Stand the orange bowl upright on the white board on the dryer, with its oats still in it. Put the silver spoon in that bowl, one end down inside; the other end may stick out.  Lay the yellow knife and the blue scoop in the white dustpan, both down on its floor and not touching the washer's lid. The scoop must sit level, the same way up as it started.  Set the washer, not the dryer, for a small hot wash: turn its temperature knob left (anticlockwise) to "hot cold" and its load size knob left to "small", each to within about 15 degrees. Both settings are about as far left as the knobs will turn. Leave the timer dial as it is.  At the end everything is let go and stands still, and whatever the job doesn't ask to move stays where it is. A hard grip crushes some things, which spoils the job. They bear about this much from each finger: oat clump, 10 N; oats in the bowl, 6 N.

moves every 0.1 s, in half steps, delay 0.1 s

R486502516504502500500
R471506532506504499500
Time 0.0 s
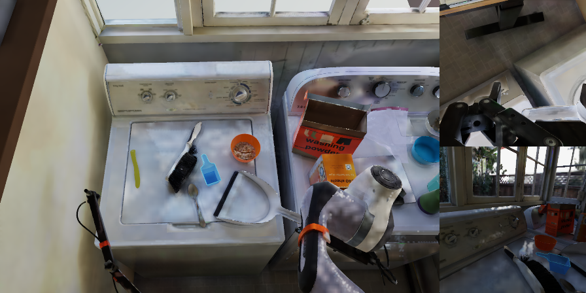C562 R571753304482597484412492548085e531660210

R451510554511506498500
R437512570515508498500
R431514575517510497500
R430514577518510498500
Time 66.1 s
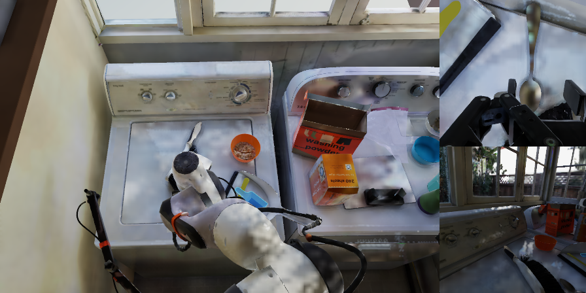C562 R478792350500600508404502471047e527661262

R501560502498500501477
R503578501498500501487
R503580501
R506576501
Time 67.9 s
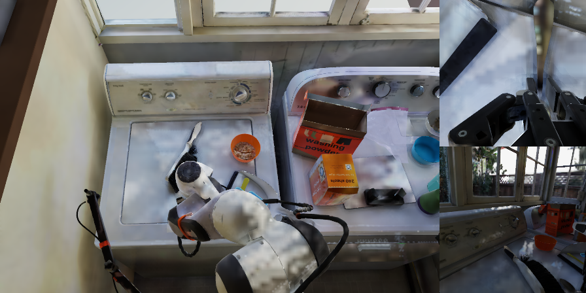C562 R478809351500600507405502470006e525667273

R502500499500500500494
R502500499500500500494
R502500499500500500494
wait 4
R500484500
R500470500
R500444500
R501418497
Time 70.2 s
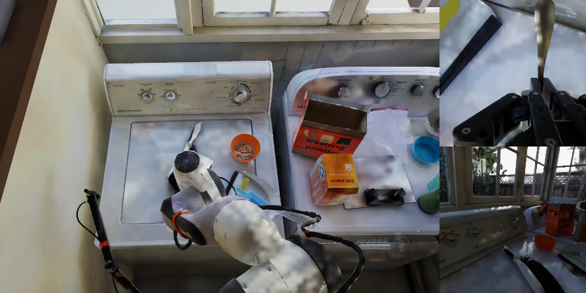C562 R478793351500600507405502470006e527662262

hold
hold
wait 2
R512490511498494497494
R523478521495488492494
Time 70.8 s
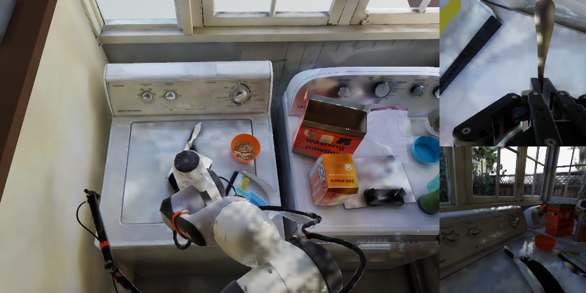C562 R478793351500600506405502470006e527661262

R542472542492480486494
R556472560491476485494
R563480567489476483494
R568492575488474481494
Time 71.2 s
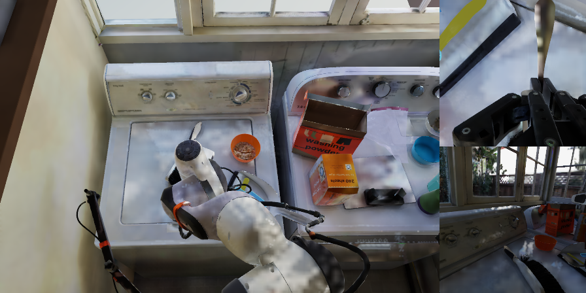C562 R485787355506600502408506460006e528662263

R569504582487474482494
R568510583487472482494
R568514587484472482494
R569514589484472482494
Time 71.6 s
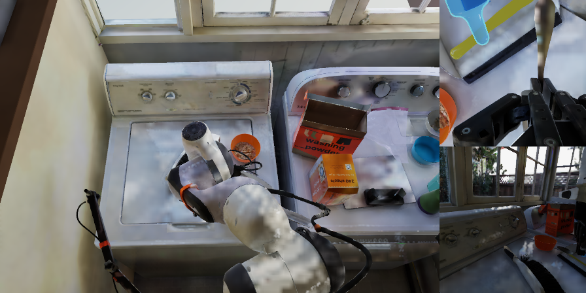C562 R497785365515599495416510446006e529665270

R566514588484474482494
R569514589482474483494
R570514591482472483494
R569516589482472483494
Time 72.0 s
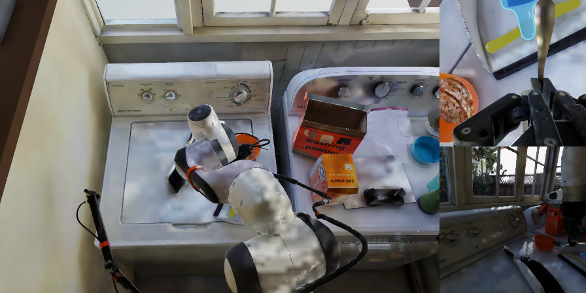C562 R506784373522597489424510436006e530669278

R571518592482474483494
R571520592481474484494
R570522591481474484494
R571526592481474484494
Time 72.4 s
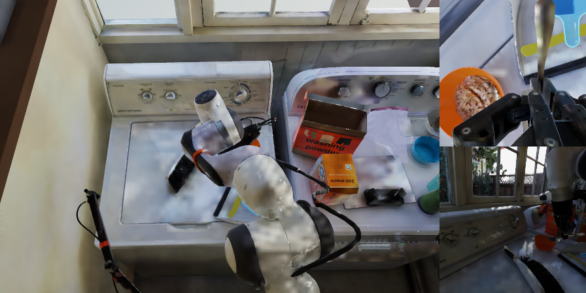C562 R517784382530594483434507426006e530677288

R572530594481474484494
R571532592481476484494
R568544590482478486494
R559552584484480486494
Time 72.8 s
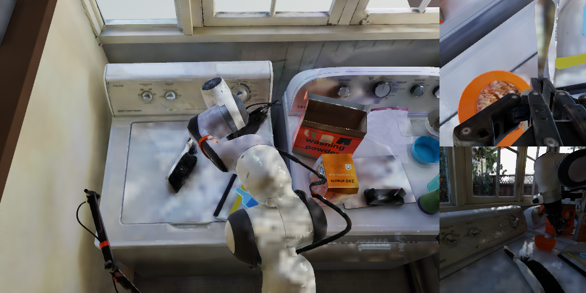C562 R527785392537590476444502417006e531687297

R550554573487482487494
R533544557493488488494
R519544542498492489494
R509542530501496490494
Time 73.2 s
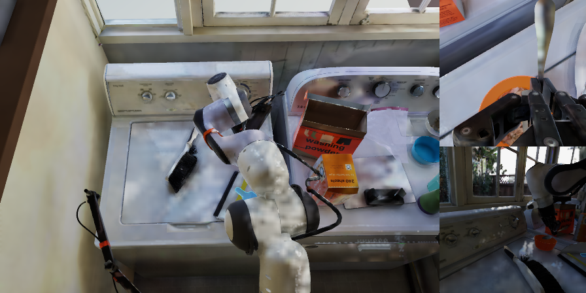C562 R533792398540588473449497414006e530696304

R505542523501496490494
R505540520504496491494
R507538519504496491494
R508532521504498491494
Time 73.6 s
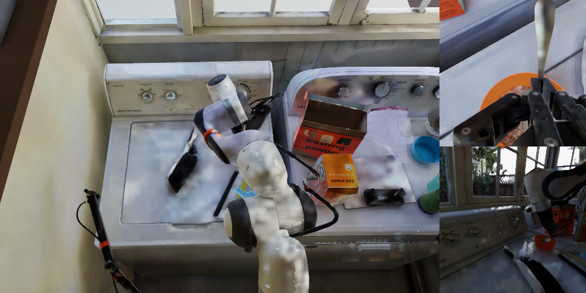C562 R533795398540587472449496414006e530699306

R508532521505498490494
R508534524506498491494
R506536522506498491494
R508534524506498491494
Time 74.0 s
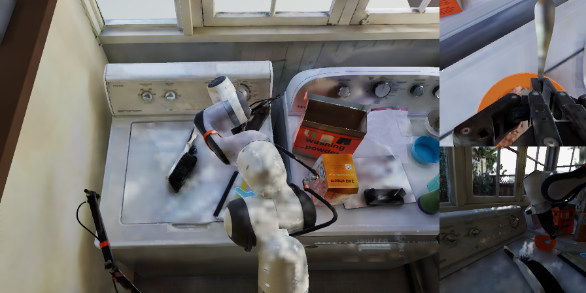C562 R533797397540587471449495414006e530700306

R508530524508498490494
R507526526508498490494
R507522526509496492494
R505522527509498492494
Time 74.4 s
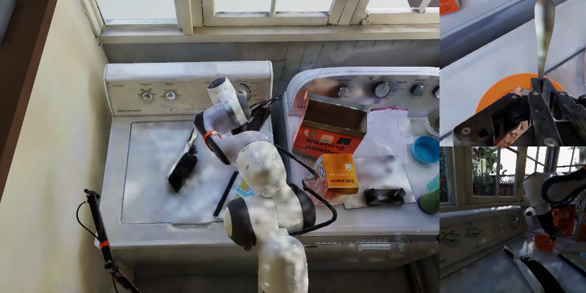C562 R533798397540587471449495414006e530701307

R507522526509498492494
R504520521506498491494
R501514513504500495516
R500508507502500496516
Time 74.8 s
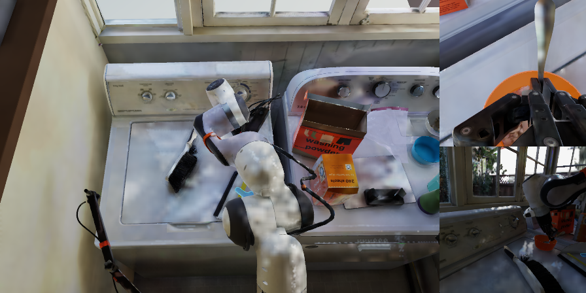C562 R534801400544586474450499413007e529702307

R500500504502500499516
R501496502500500500506
R502496499
hold
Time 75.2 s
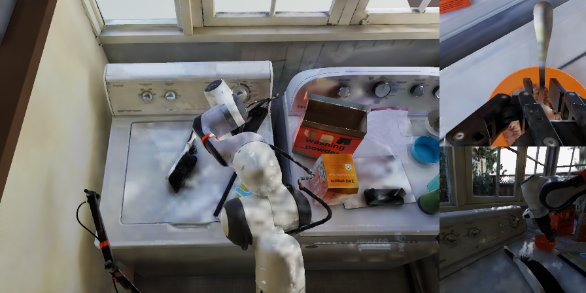C562 R534801401544586475450500413023e528703308

R501500494
R501500494
R501500494
R501500494
R501500494
R501500494
R500500496
R500500496
R499500494
R500500496
R498500497
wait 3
